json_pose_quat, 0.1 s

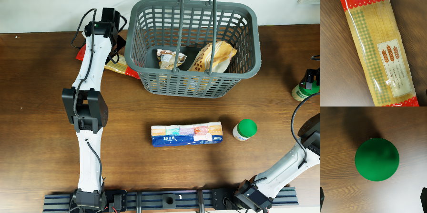R 374 -552 138, 22 -6 -97, -21 -98 1, 109. L 542 235 108, 29 24 -93, 79 -61 9, 116. Camera 23 24 894, 36 0 -93, -2 -100 -1
{"right": {"position": [0.374, -0.552, 0.138], "rotation": [0.017, 0.988, -0.107, 0.115], "gripper": 0.109}, "left": {"position": [0.542, 0.235, 0.108], "rotation": [0.043, -0.876, -0.442, -0.187], "gripper": 0.116}}

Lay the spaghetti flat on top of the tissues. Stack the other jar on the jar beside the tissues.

{"right": {"position": [0.373, -0.557, 0.139], "rotation": [0.009, 0.987, -0.104, 0.121], "gripper": 0.110}, "left": {"position": [0.544, 0.241, 0.112], "rotation": [0.057, -0.868, -0.450, -0.202], "gripper": 0.117}}
